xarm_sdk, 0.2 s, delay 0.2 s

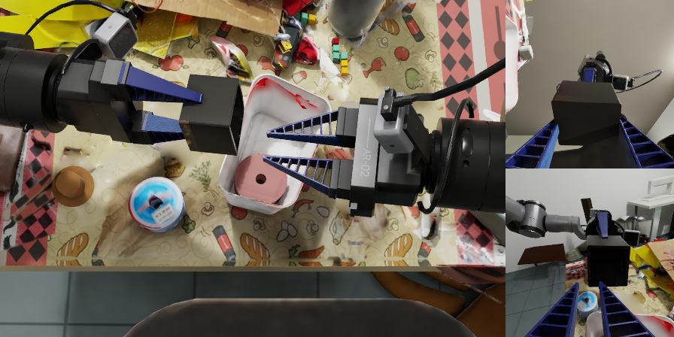R 311 -45 258, 15 98 -15, 98 -17 -13, 26. L 351 33 244, -14 -98 13, 20 10 98, 69. Camera 148 1 858, 23 -4 -97, -1 -100 4
right.set_servo_cartesian([311.0, -45.5, 257.6, -137.5, -78.5, 38.1])
right.set_gripper_position(217)
left.set_servo_cartesian([351.2, 33.2, 243.7, 82.7, 10.3, -9.3])
left.set_gripper_position(565)

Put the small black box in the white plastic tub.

right.set_servo_cartesian([316.0, -13.1, 254.7, -136.3, -78.4, 37.2])
right.set_gripper_position(215)
left.set_servo_cartesian([351.4, 33.1, 243.7, 82.7, 10.3, -9.2])
left.set_gripper_position(224)
